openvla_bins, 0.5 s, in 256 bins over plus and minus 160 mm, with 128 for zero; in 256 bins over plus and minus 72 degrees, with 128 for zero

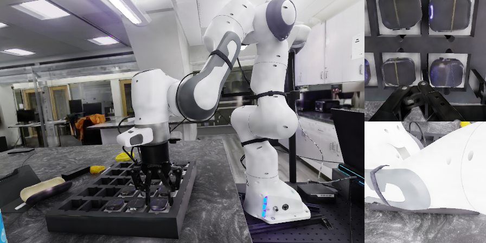R -61 215 543, 8 99 13, 98 -5 -19, 56. Camera 349, -8 -99 -13

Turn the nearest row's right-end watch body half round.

132 104 158 128 128 128 159
